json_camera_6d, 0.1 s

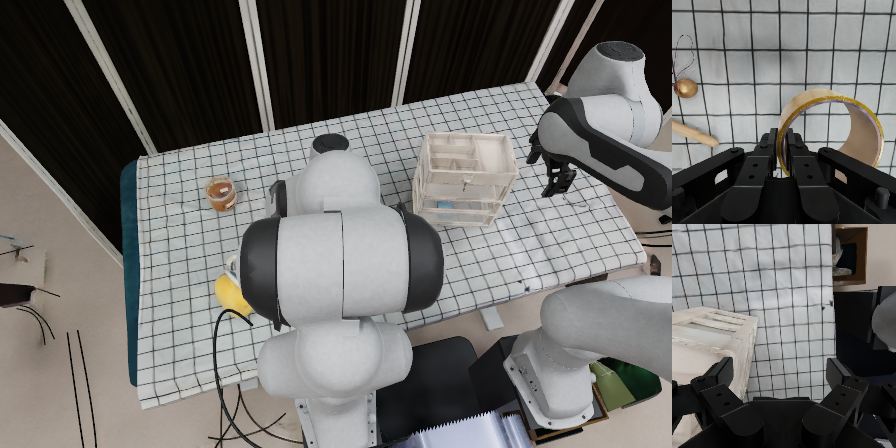R 446 -102 996, -1 53 85, 14 84 -52, 85. L -10 21 1130, 0 53 85, 23 83 -51, 7. Camera 1106, 0 -51 -86
{"right": {"position": [0.446, -0.102, 0.996], "rotation": [0.990, -0.112, 0.082, 0.138, 0.842, -0.521], "gripper": 0.085}, "left": {"position": [-0.010, 0.021, 1.130], "rotation": [0.973, -0.195, 0.121, 0.230, 0.828, -0.511], "gripper": 0.007}}

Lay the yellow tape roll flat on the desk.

{"right": {"position": [0.446, -0.102, 0.996], "rotation": [0.990, -0.112, 0.082, 0.138, 0.842, -0.521], "gripper": 0.085}, "left": {"position": [-0.010, 0.018, 1.125], "rotation": [0.973, -0.197, 0.121, 0.231, 0.837, -0.495], "gripper": 0.000}}
